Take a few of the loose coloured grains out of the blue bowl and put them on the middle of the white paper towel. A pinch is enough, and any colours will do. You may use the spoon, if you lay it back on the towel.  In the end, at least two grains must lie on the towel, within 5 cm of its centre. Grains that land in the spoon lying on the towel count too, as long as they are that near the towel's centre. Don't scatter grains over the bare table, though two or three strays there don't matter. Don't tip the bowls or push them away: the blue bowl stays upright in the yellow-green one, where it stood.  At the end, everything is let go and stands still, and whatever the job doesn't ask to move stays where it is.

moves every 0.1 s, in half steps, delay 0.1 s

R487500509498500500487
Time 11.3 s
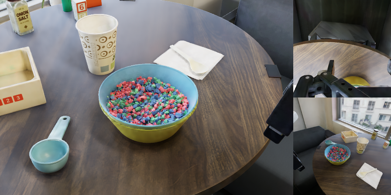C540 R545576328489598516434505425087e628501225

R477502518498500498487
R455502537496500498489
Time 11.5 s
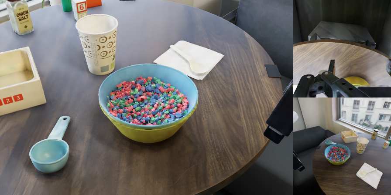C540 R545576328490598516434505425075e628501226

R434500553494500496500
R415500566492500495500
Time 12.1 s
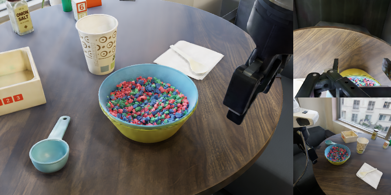C540 R532577339494599512435505424074e614491242

R403500571490502497500
R401500571490502497500
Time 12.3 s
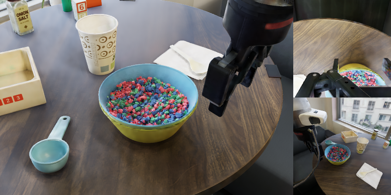C540 R528578343494599510435504424074e610489247

R403502571490502497500
R405502567490502495500
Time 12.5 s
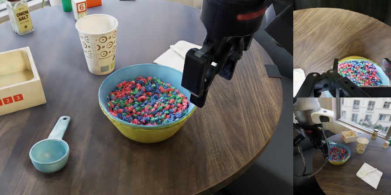C540 R522578347495599509436504424074e604488254

R409506564488502495500
R416508558488502493500
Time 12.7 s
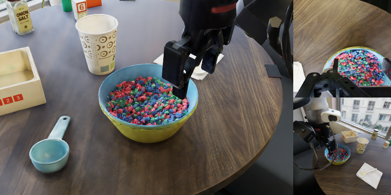C540 R515579353496600507436503423074e597487262

R424508551488502495500
R441504538490504495500
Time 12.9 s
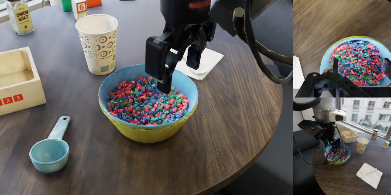C540 R511580356497600506436503423074e593488266

R452506529492504497500
R460508521492502497500
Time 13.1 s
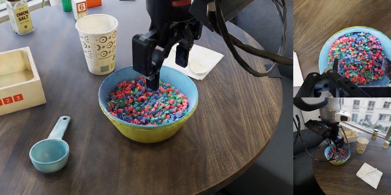C540 R507582360498600504436502423074e588489271

R467508516492502497500
R471506512494502498500
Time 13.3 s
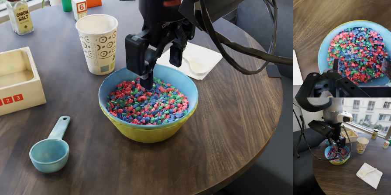C540 R505583362499600503436502423074e586489274

R473504510494502498500
R477500506
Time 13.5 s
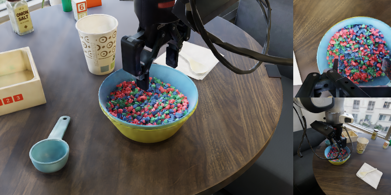C540 R504584363499600503436502423074e584490275

R482502503
R484504501
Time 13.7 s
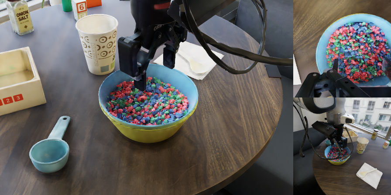C540 R503585363500600502436501423074e583490276

R486506499494504500500
R486504499
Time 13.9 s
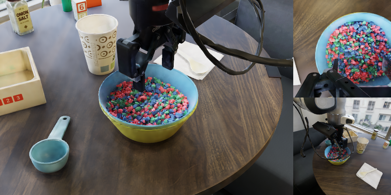C540 R503586363500600502436501423074e582491277

R486500499
R488496501
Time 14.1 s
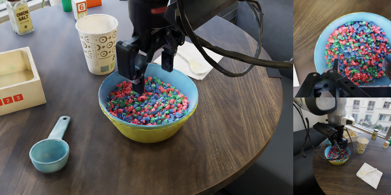C540 R503587363500600501436501423074e582491277

R488492499
R490490499
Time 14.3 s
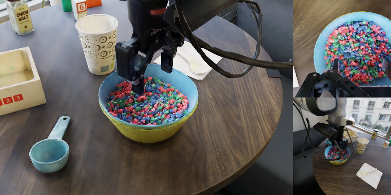C540 R503587363500600501436501423074e582491278

R490490499
R490492499
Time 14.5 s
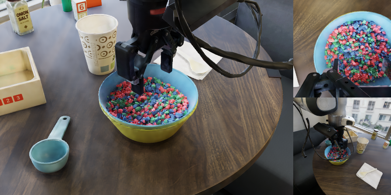C540 R502587363500600501436501424074e582491278

R492492499
R494496498
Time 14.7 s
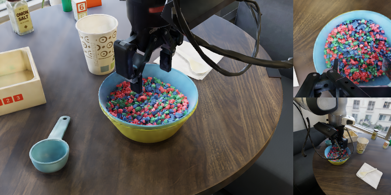C540 R502587363500600500435500424074e581491278

R496498498
hold
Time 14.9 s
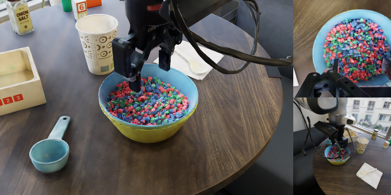C540 R501586363500600500435500424074e581491278

hold
hold
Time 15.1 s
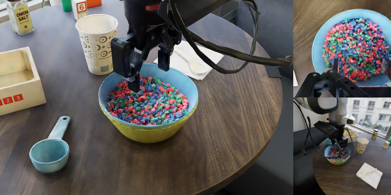C540 R501586363500600499435500424074e581491278

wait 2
R500512502
R498524502
R496544504
R494554506
